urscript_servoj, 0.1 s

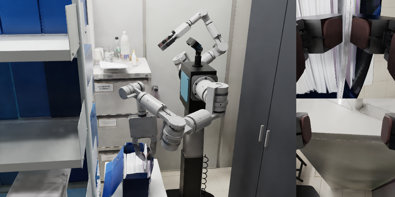R joints 149 77 67 84 -15 99 -27, 174 -513 760, 78 1 -63, 1 -100 0, 101. L joints -1 51 -14 -91 86 -107 -140, 383 371 253, -7 0 -100, -99 8 7, 15. Camera 517 1777 1149, -10 -93 -34, -99 10 0
servoj([2.5973, 1.3422, 1.1622, 1.4579, -0.2540, 1.7227, -0.4638]) # right
rq_move(0) # right
servoj([-0.0134, 0.8921, -0.2452, -1.5840, 1.4935, -1.8728, -2.4435]) # left
rq_move(217) # left

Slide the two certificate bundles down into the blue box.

servoj([2.5982, 1.3464, 1.1654, 1.4607, -0.2504, 1.7233, -0.4600]) # right
servoj([-0.0045, 0.8946, -0.2372, -1.5813, 1.4997, -1.8664, -2.4409]) # left
rq_move(219) # left
